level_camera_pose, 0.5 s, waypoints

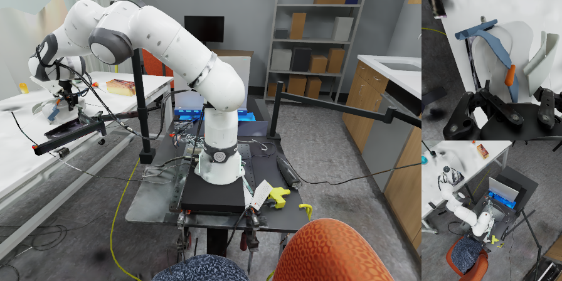R -691 422 1097, -33 91 23, -85 -39 34, 79. Camera 563, 0 48 88, 100 -1 0
R327606524467591523415461534079

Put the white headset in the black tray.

R326611530467590529418458538039
